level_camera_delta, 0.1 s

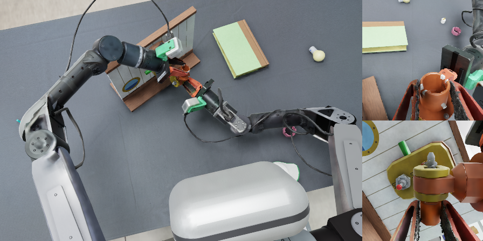R 14 855 374, -75 -8 65, 33 -90 27, 18. L 4 782 373, 82 57 4, 16 -17 -97, 29. Camera 1029, 0 96 27, 100 0 0

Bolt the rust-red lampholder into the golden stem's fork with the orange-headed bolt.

R501501500499501500482 L500500500500500500480
